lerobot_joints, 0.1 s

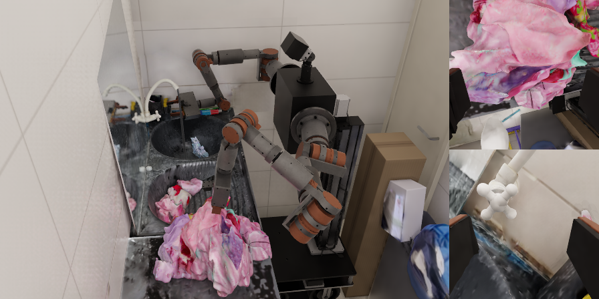R joints 0 85 -86 -113 -12 115 139, 545 -391 89, 95 31 4, 23 -79 57, 61. L joints -105 6 71 -110 -115 105 -31, 380 578 281, 13 -19 -97, -17 -97 17, 72. Camera 454 1498 1103, -9 -82 -56, -99 10 0
{"right_j1.pos": 0.2, "right_j2.pos": 85.1, "right_j3.pos": -86.3, "right_j4.pos": -113.4, "right_j5.pos": -11.6, "right_j6.pos": 114.8, "right_j7.pos": 139.2, "right_grip.pos": 84, "left_j1.pos": -105.2, "left_j2.pos": 6.0, "left_j3.pos": 71.4, "left_j4.pos": -110.2, "left_j5.pos": -114.8, "left_j6.pos": 105.1, "left_j7.pos": -30.6, "left_grip.pos": 100}

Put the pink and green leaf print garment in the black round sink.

{"right_j1.pos": 0.2, "right_j2.pos": 85.1, "right_j3.pos": -86.3, "right_j4.pos": -113.4, "right_j5.pos": -11.6, "right_j6.pos": 114.8, "right_j7.pos": 139.2, "right_grip.pos": 85, "left_j1.pos": -94.8, "left_j2.pos": 17.7, "left_j3.pos": 67.7, "left_j4.pos": -107.8, "left_j5.pos": -117.6, "left_j6.pos": 98.9, "left_j7.pos": -38.7, "left_grip.pos": 100}
